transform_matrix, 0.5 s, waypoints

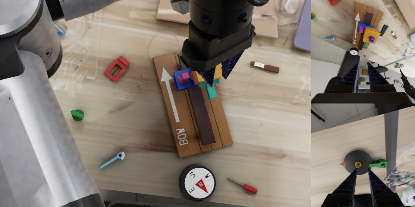R 186 -616 66, -1 3 -100, 25 97 3, 34. L 295 52 217, -32 -22 -92, 59 -81 -2, 29. Camera 126 220 847, 17 -10 -98, 9 -99 12
right matrix: -0.967 0.254 -0.009 0.186 0.253 0.967 0.034 -0.616 0.017 0.030 -0.999 0.066; gripper: 0.034
left matrix: 0.741 0.588 -0.324 0.295 0.546 -0.809 -0.217 0.052 -0.390 -0.016 -0.921 0.217; gripper: 0.029

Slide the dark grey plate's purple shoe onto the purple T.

right matrix: -0.967 0.255 -0.005 0.189 0.255 0.967 0.026 -0.623 0.011 0.024 -1.000 0.070; gripper: 0.035
left matrix: 0.742 0.587 -0.323 0.295 0.546 -0.809 -0.218 0.052 -0.389 -0.015 -0.921 0.217
